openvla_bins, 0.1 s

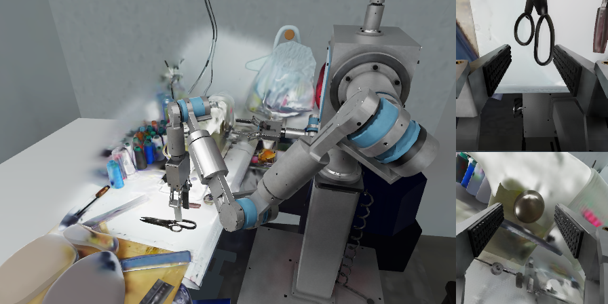R 37 -122 1419, -96 -14 25, 25 -85 46, 60. L -148 195 976, -2 84 55, 27 -52 81, 49. Camera 754, -1 -86 -52

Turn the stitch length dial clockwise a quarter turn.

128 128 128 128 128 128 169 128 128 128 128 128 128 131
